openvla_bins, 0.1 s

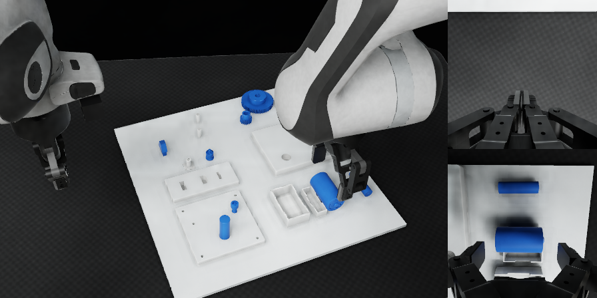R 169 42 844, 2 69 72, 36 67 -65, 76. L -240 41 782, 0 70 72, 36 67 -65, 1. Camera 700, 0 -70 -72

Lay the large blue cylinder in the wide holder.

127 128 128 128 128 128 229 128 128 128 128 128 128 0
